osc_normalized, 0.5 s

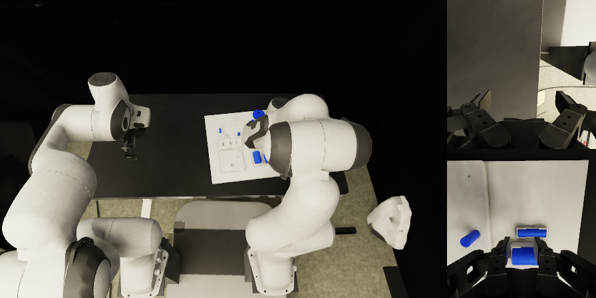R 430 -269 77, 1 1 -100, -100 -9 -1, 32. L 324 250 297, -4 1 -100, -100 0 4, 85. Camera -182 -46 1140, 50 -2 -86, -3 -100 1

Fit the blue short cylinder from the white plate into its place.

[0.448, 0.053, 0.093, -0.008, 0.015, 0.017, 0.24, 0.000, 0.000, 0.000, 0.000, 0.000, 0.000, -1.00]
